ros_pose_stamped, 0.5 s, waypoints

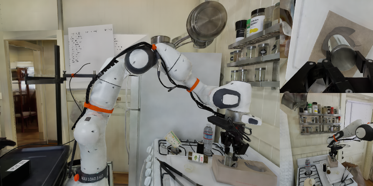R 622 -110 178, -3 1 -100, 11 99 0, 44. Camera 64 -611 522, 22 97 -10, 98 -22 3
pose: {position: {x: 0.6221, y: -0.1104, z: 0.1783}, orientation: {x: -0.053, y: -0.998, z: -0.002, w: 0.016}}
gripper: {position: 0.0444}

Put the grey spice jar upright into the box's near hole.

pose: {position: {x: 0.6230, y: -0.1081, z: 0.1575}, orientation: {x: -0.052, y: -0.999, z: 0.001, w: 0.003}}
gripper: {position: 0.0040}
